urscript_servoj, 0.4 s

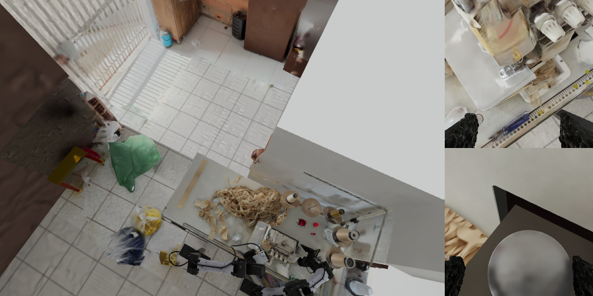R joints -41 124 91 -68 -45 32, 356 -378 59, 36 63 -69, -88 -3 -48, 79. L joints -68 93 95 -64 -18 -29, 196 -110 239, 45 -30 -84, -57 -82 -1, 59. Camera 200 122 1762, 32 16 -94, 46 -89 0
servoj([-0.7154, 2.1656, 1.5850, -1.1909, -0.7877, 0.5538]) # right
rq_move(41) # right
servoj([-1.1877, 1.6291, 1.6645, -1.1130, -0.3083, -0.4996]) # left
rq_move(95) # left

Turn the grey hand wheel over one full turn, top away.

servoj([-0.7619, 2.1258, 1.4173, -1.0088, -0.9622, 0.4437]) # right
rq_move(23) # right
rq_move(93) # left
